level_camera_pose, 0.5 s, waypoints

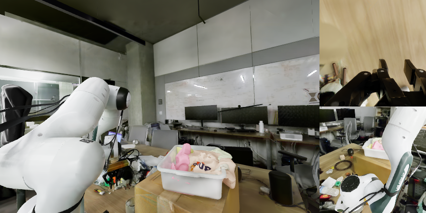R -338 510 898, 1 100 -1, -79 0 -61, 30. Camera 602, 0 -1 100, 100 5 0
R415628474501600499421500439030

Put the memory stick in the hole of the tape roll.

R405635488500600500435500424030
